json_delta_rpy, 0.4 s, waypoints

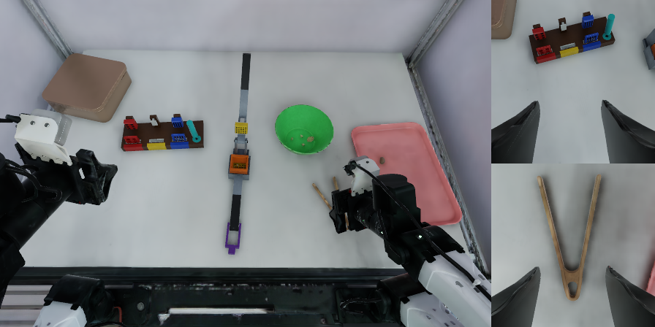R 213 -251 45, 64 19 -74, 30 -95 2, 60. L 231 269 249, 89 -18 -42, -20 -98 0, 61. Camera 1 4 715, 44 -2 -90, 0 -100 2

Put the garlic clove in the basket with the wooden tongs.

{"right": {"position": {"x": 25.0, "y": 10.6, "z": -27.2}, "rotation": {"roll": 0.8, "pitch": -0.2, "yaw": 0.6}, "grip": 0.68}, "left": {"position": {"x": 0.1, "y": 0.0, "z": 0.1}, "rotation": {"roll": 0.0, "pitch": -0.1, "yaw": 0.0}}}
